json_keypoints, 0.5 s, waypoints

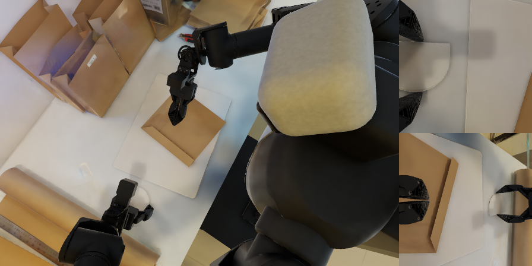R 374 -3 75, -12 70 -71, 98 18 0, 0. L 334 305 2, 9 -32 -94, -97 -23 -1, 82. Camera 137 197 949, 15 -24 -96, -84 -54 0
{"right": {"points": [388.7, -86.4, 159.8, 363.9, -4.6, 74.9, 383.6, -1.1, 74.9]}, "left": {"points": [323.2, 343.2, 115.2, 284.3, 293.2, 1.3, 383.6, 316.4, 2.8]}}

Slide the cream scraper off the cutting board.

{"right": {"points": [388.3, -86.2, 159.5, 363.6, -4.4, 74.6, 383.3, -0.9, 74.6]}, "left": {"points": [148.4, 326.0, 127.7, 108.7, 284.2, 13.4, 197.1, 293.3, 13.9]}}
